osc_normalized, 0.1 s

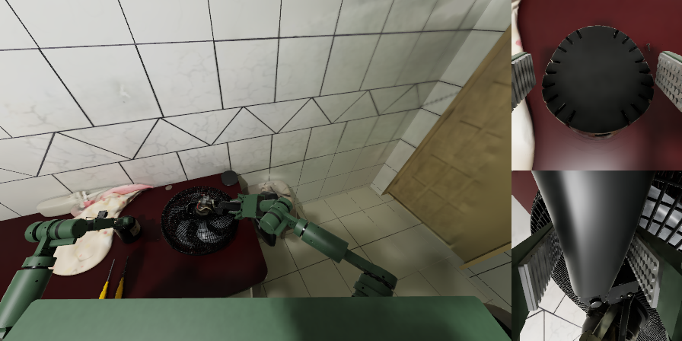R 618 113 138, 45 62 -64, -86 10 -51, 46. L 559 637 108, 58 7 -81, 12 -99 0, 84. Base. Camera 110 0 846, 74 0 -68, -1 -100 0

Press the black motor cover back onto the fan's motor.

[0.000, 0.000, 0.000, 0.000, 0.000, 0.000, 0.96, 0.000, 0.002, -0.023, 0.000, 0.000, 0.000, -0.99, 0.000, 0.000, 0.000]
